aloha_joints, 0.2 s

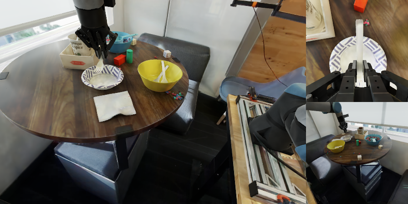R joints -179 -62 76 -106 -102 78, 684 92 119, 4 -21 -98, -98 -21 1, 10. Camera 379 510 357, 17 -73 -67, -94 -32 11
[-3.128, -1.091, 1.329, -1.842, -1.780, 1.363, 0.12]

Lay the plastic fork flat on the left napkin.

[-3.121, -1.107, 1.321, -1.826, -1.781, 1.369, 0.00]
